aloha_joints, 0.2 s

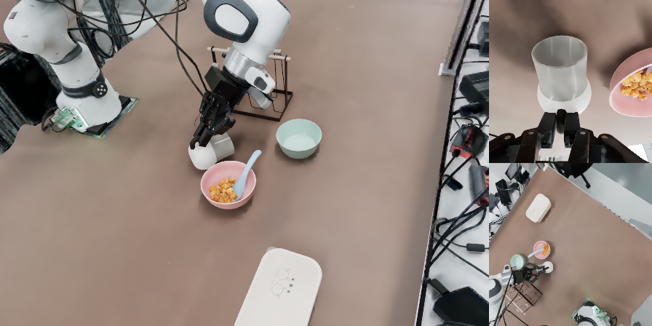R joints 14 21 -8 -120 -26 107 -27, 438 -67 98, -43 -52 -74, 77 -63 0, 10. Camera 879 -595 741, -35 56 -75, 91 41 -12
[0.250, 0.369, -0.131, -2.097, -0.462, 1.861, -0.477, 0.16]

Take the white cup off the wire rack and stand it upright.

[0.166, 0.137, -0.149, -2.320, -0.385, 2.111, -0.593, 0.00]
